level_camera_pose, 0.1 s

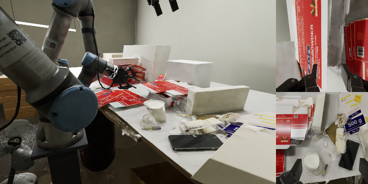R 101 -104 595, 42 88 20, 41 1 -91, 88. L -12 218 917, 79 50 35, -45 87 -20, 40. Camera 329, 0 28 96, 100 0 0
R525474399542588520541501409088 L497554479579550535455587480040

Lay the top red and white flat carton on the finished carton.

L498557480580550535455587480040
